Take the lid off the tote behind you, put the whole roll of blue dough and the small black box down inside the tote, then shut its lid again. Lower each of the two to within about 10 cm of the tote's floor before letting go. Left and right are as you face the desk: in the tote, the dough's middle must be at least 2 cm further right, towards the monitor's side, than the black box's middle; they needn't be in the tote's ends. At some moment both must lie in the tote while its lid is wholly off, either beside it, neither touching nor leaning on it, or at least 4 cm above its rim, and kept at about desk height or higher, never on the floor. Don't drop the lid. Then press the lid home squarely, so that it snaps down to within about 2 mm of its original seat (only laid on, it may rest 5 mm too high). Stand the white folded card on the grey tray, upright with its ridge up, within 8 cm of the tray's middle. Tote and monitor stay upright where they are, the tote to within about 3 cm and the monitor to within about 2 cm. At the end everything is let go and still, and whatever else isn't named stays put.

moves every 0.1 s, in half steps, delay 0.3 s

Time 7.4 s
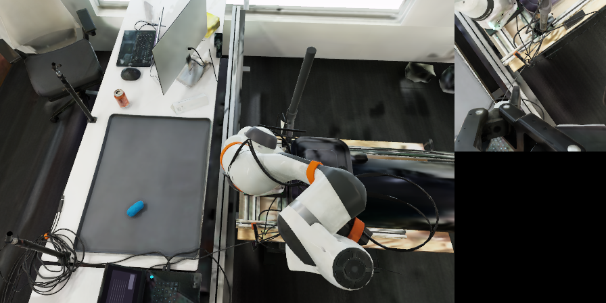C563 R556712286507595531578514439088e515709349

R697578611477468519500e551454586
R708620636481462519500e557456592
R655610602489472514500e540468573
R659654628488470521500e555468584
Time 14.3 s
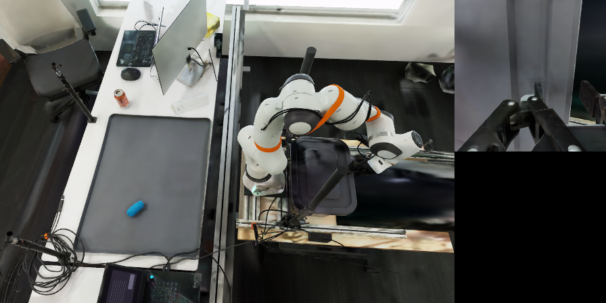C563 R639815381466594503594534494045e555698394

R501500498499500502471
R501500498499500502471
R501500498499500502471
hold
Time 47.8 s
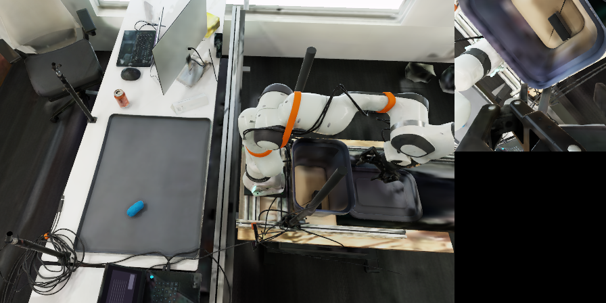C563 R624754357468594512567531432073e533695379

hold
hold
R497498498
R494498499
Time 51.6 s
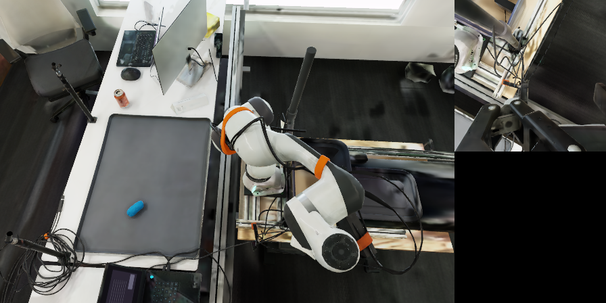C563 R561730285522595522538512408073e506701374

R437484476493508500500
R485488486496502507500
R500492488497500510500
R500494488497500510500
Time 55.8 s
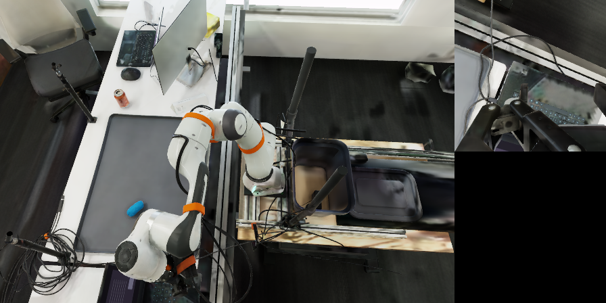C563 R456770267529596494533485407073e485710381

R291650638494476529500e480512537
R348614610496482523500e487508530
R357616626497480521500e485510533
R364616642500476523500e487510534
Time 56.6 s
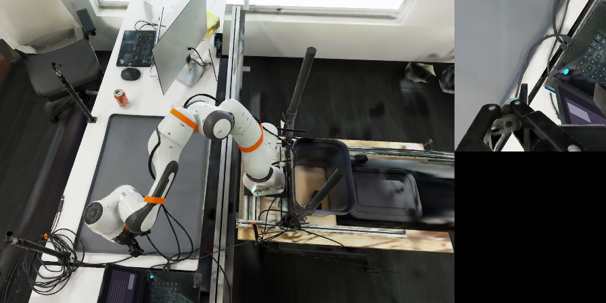C563 R403808302515599492549486414073e477715391

R428598667508472519500e495508536
R447580643506474517500e500504531
R461562619505476515500e502500524
R474546590506478513500e504498516
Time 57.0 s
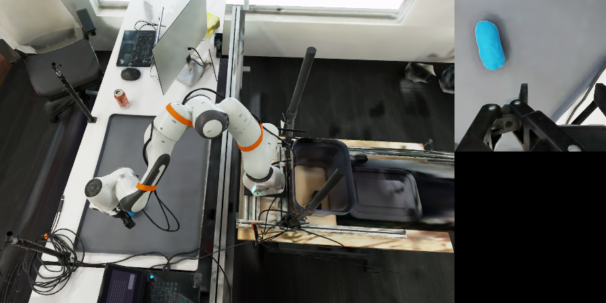C563 R384827333508600496559492420073e474718397

R484530558504482512500e505496510
R492516528504486509500e506494506
R498508508502490508500
R499504502500492507500
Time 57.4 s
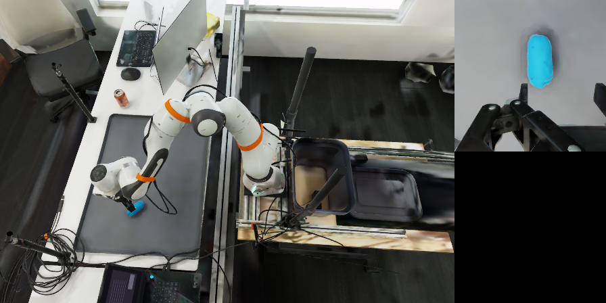C563 R378837352504600499565497424073e473720401

R497502501500492507500
R497502501500492507500
R498532499500492507500
R498562499501494505500
R500588500
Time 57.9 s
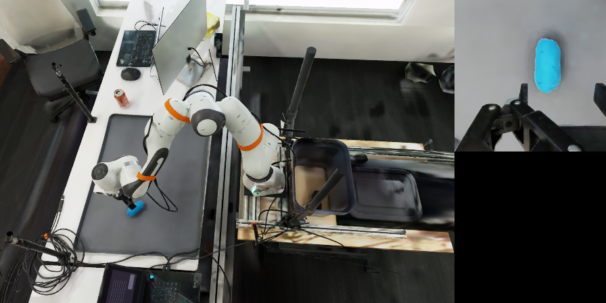C563 R377838354503600500567498426073e473720402

R496598495
R493584491
R492572490
R489558491
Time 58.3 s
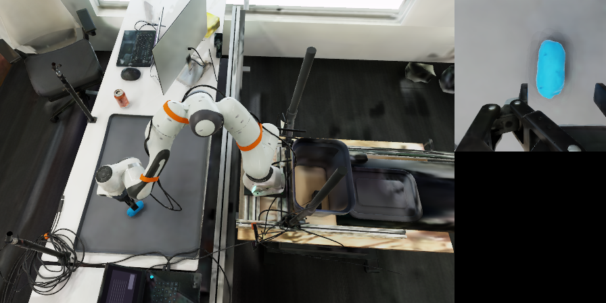C563 R378846355501600501570500428073e471722402

R485548493
R484542492
R482536491
R481526493
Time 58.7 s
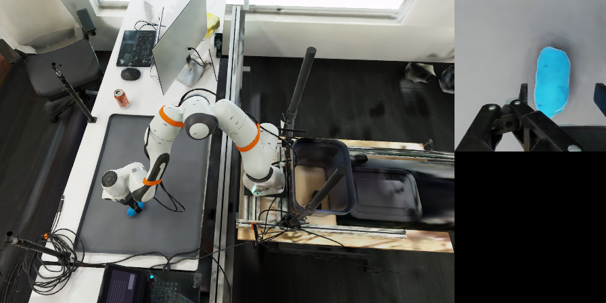C563 R379857354502600500570499429073e467727402

R483524494
R483522494
R483524494
R483524494
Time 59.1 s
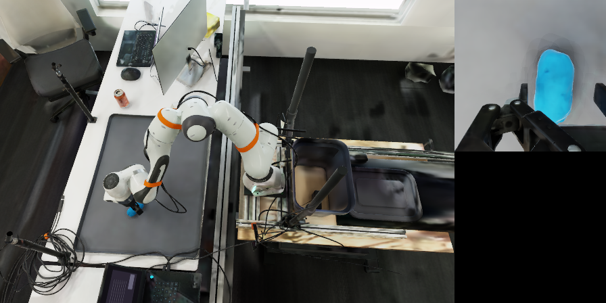C563 R379861354502600500570499429073e465730402

R484526492
R484520495
R484514495
R484508495
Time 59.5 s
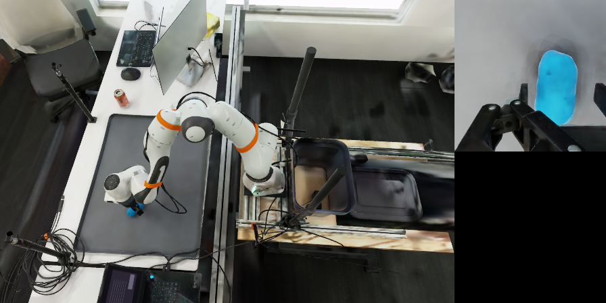C563 R378864354502600500570499429073e464731402

R484506495
R484506495
R489506496
R492506498
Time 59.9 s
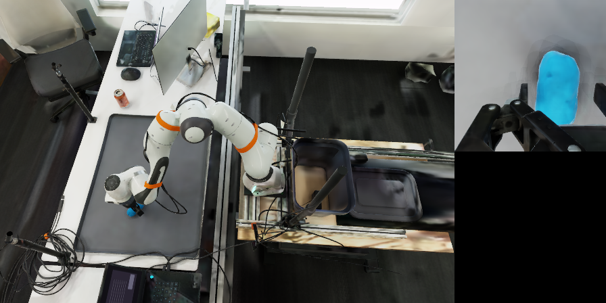C563 R378865354502600500570499429073e463733402

R496504500
hold
hold
hold
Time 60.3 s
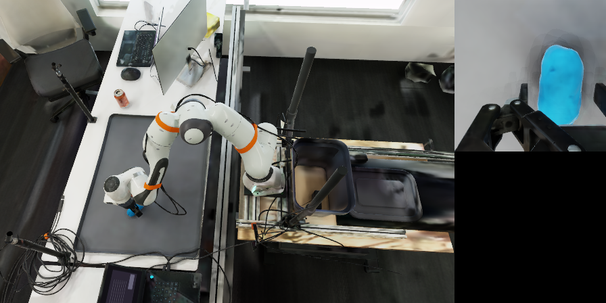C563 R377866353501600501569500428073e462733401

hold
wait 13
R503498499500500500460
R503498499500500500460
R503498499500500500460
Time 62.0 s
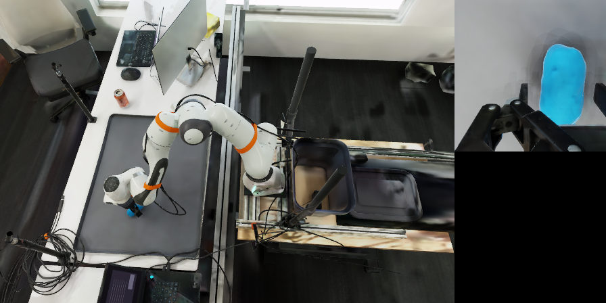C563 R376866353500600501569500428073e462734401

R503498499500500500460
R503498499500500500460
R503498499500500500460
R503500499500502500464
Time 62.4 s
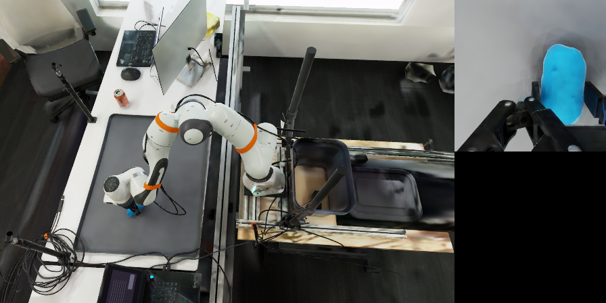C563 R376866353500600501569500428047e462734401

R503500499500502500464
R503500499500502500464
hold
hold
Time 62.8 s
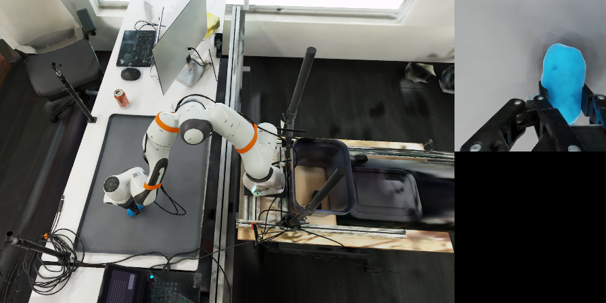C563 R376866353500600501569500428036e462734401

hold
hold
R503484499
R503468499
R504438493
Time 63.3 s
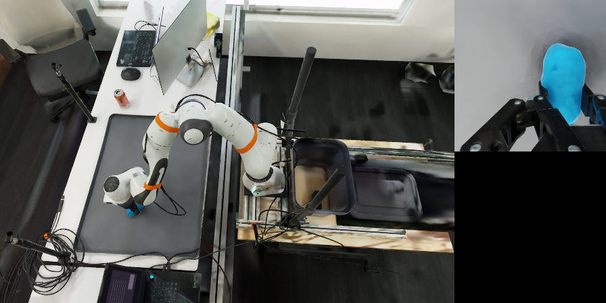C563 R376866353500600501568500427036e462734401

R504410489
R511392478
R520386475
R527388467
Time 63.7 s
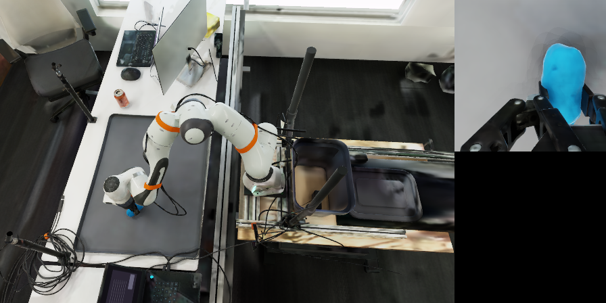C563 R376863352499600500569501427036e463732400

R529394464
R528400461
R527404463
R520432479
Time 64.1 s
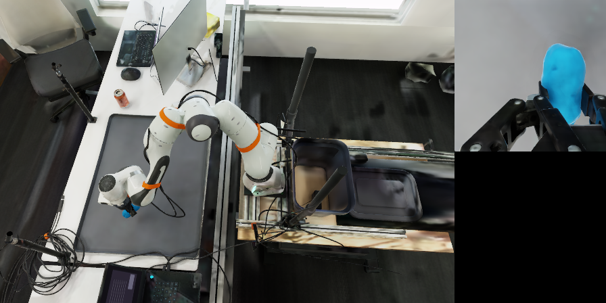C563 R377849346498600500569501427036e468725399

R514456492
R510478503
R508488507500500493490
R506488506499500495490
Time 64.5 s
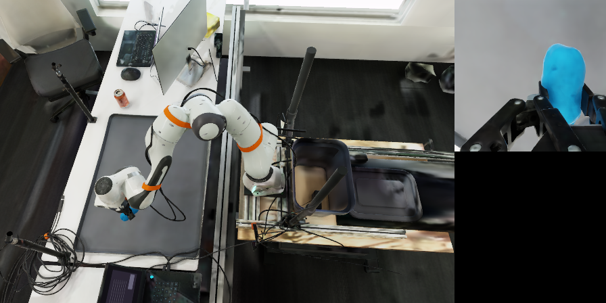C563 R379837340498600500569502427036e473719397

R501488505
R498488503
R497490501
R497492498
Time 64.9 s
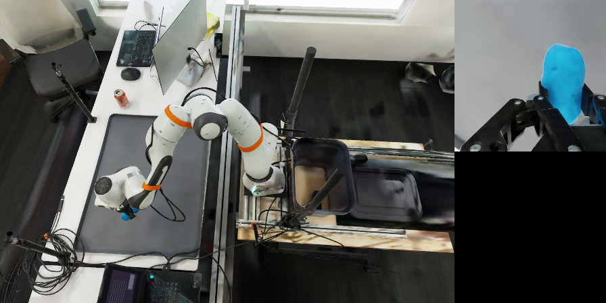C563 R381836340500600500568501427036e474718397

R495496497
R495500497
R497502498
R497502498
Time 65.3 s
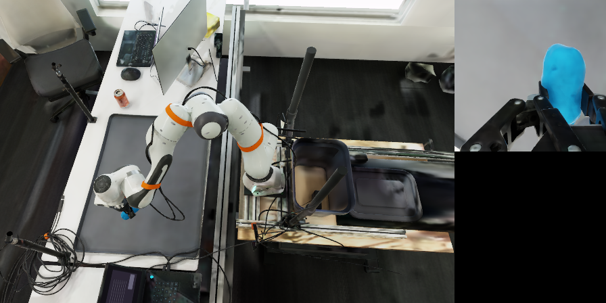C563 R381835341500600500569500427036e474718397

R497502498
R498502499
R498504499
R499504497
R499504497
R498504499
R499504497
R498504499
R498504499
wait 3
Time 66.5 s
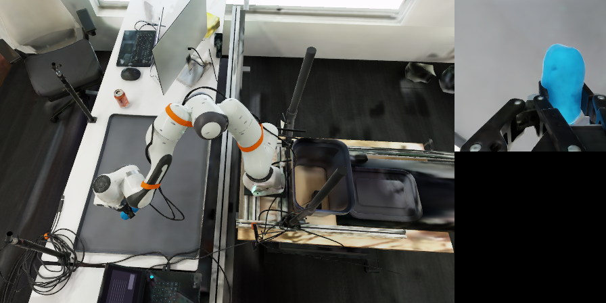C563 R381835341500600500569500427036e474718397

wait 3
R502496492e499500497
R508486475501504498490e501498494
R521472445498506496490e503496488
R537454410497512493490e507492481
R557436378495516492490e512488472
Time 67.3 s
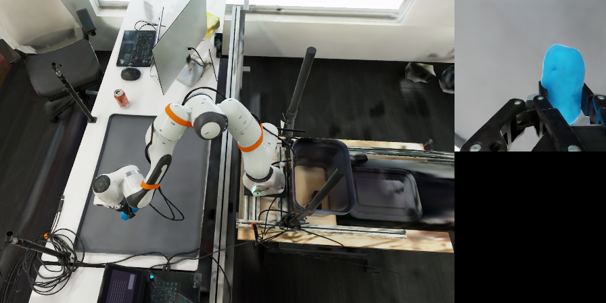C563 R381835340500600500569500427036e474718397

R577416352496520491490e516484465
R599400335497524489490e521480461
R623382326498526487490e527476458
R647368325500528484490e533472457
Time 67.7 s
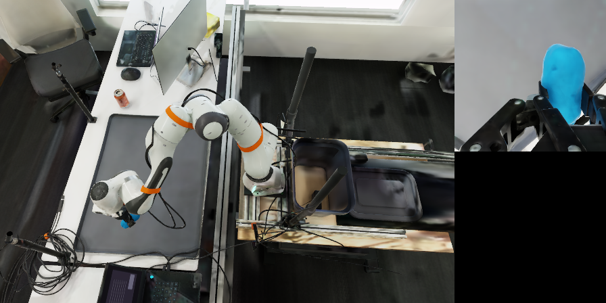C563 R386828326504600497566495425036e474717394

R673354328503528483490e541468455
R695344337508528484490e547466453
R642388396509522489490e538472467
R656386407511522490490e542472469
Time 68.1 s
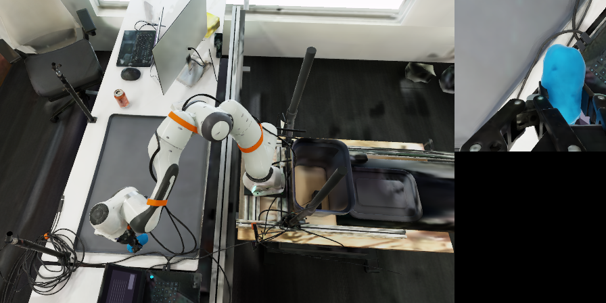C563 R405811297512599492557487419036e477715389

R681376415513524487490e544472470
R727354412514524485490e551470470
R671388439512518491490e542474476
R686382455516518493490e549472476
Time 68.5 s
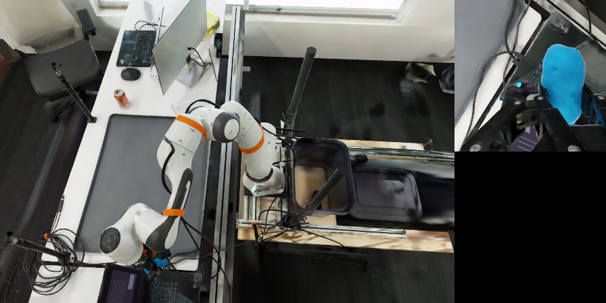C563 R432792276519598493549484414036e482712383

R703378472520518493490e552472475
R740362485523518493490e556472477
R674396494518516497490e548476482
R675398511520514502490e551474484
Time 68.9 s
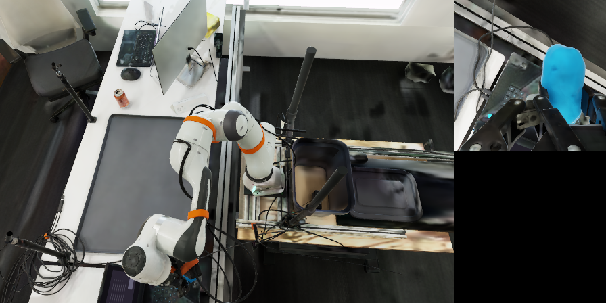C563 R464772264527596497542485410036e487709379

R678400530522514502490e552474487
R700388547524514503490e554476488
R704386559525512505490e558476488
R689396569524512510490e559476491
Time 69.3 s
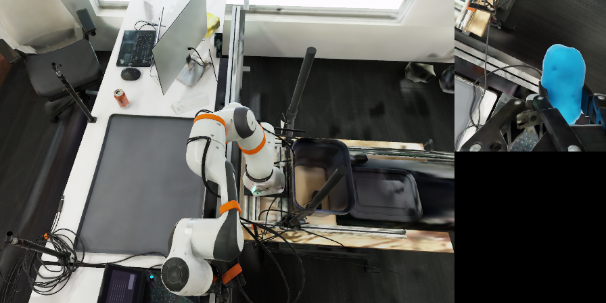C563 R497754262531595504538491408036e493706377

R661412573522512513490e555476493
R630428571520512514490e550480498
R600444562516510512490e542484500
R571458549513510510490e533488499
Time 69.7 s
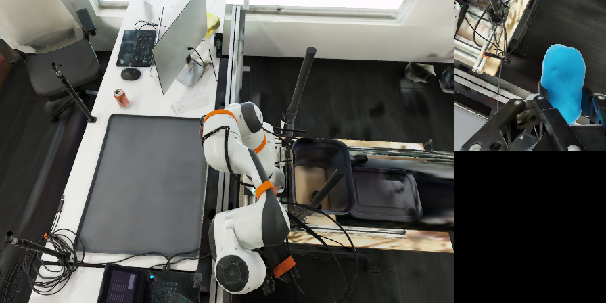C563 R529737272532594514537502407036e498703375

R544474531509510508490e526490499
R520486514506510506490e519494500
R505494503504510505490
R500498500504510505490
